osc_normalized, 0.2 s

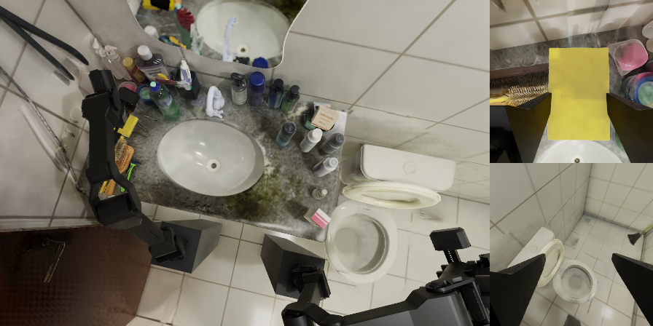R 158 -513 280, 35 -67 -66, -88 -47 1, 86. L 351 470 101, 8 37 -93, 98 -17 2, 60. Camera 148 9 927, 19 4 -98, 22 -98 0

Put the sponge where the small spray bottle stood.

[0.000, 0.000, 0.000, 0.000, 0.000, 0.000, -1.00, 0.182, 0.104, -0.085, 0.004, 0.000, 0.272, -0.33]
